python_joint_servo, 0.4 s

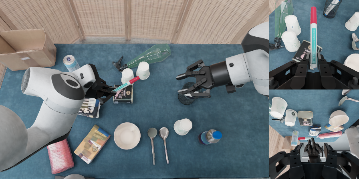R joints -18 -11 5 -142 52 102 2, 405 -157 270, -6 80 -60, -100 -8 0, 45. L joints -20 -13 10 -159 -72 147 70, 404 111 164, 23 -60 -77, -90 -44 7, 14. Camera 148 10 848, 37 0 -93, 5 -100 1
right.servo_j([-0.316, -0.195, 0.087, -2.486, 0.913, 1.775, 0.037])
right.gripper.move(0.045)
left.servo_j([-0.355, -0.232, 0.182, -2.775, -1.250, 2.568, 1.225])
left.gripper.move(0.014)

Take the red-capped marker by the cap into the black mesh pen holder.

right.servo_j([-0.274, -0.210, 0.121, -2.531, 1.011, 1.802, 0.027])
left.servo_j([-0.338, -0.247, 0.232, -2.760, -1.192, 2.408, 1.373])
left.gripper.move(0.000)
